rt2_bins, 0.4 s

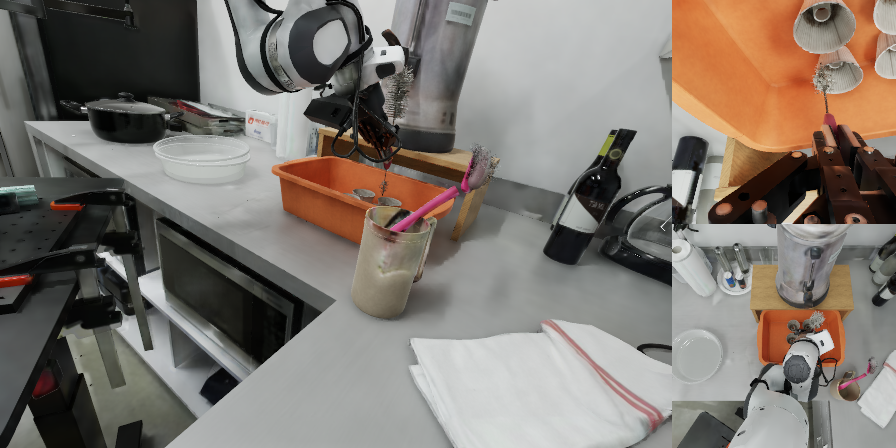R 705 24 174, 61 6 -79, -11 99 -2, 9. Camera 318 -512 299, 43 80 -42, 90 -41 14

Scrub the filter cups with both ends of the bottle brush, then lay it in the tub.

0 119 123 143 91 102 168 255
